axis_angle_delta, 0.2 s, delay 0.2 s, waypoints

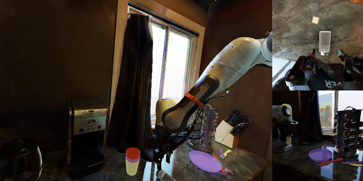R 416 150 79, -12 -3 -99, -21 98 -1, 74. Camera 38 563 501, 87 -49 -8, -48 -87 9

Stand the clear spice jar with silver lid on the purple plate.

position: 0.1 0.1 -3.9; rotation: 0.33 -0.91 -0.25 0.6; gripper: 7.4
